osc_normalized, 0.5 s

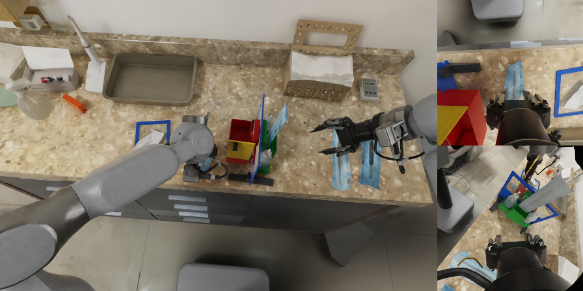R 539 -226 135, 16 56 -81, 75 46 47, 58. L 532 99 13, 33 -1 -94, 5 100 0, 44. Camera 176 24 821, 43 3 -90, 8 -100 0

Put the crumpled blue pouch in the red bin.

[-0.010, -0.179, -0.105, -0.337, -0.178, 0.173, -0.40, 0.088, -0.012, 0.353, -0.053, 0.013, -0.013, 1.00]
